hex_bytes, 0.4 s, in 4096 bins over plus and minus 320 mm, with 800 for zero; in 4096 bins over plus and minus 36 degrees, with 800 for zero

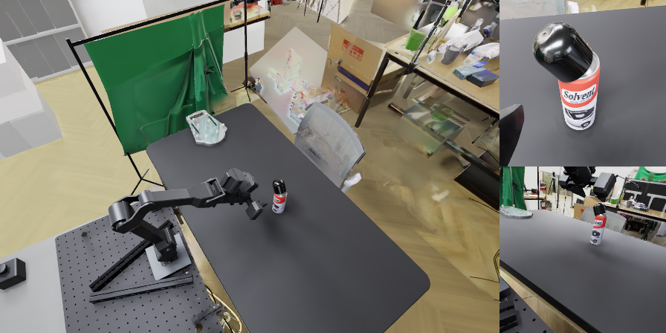R 37 897 564, 74 56 37, 44 1 -90, 85. Camera 1110, 0 79 62, 100 0 0

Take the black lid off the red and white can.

8187F68397F782E734025
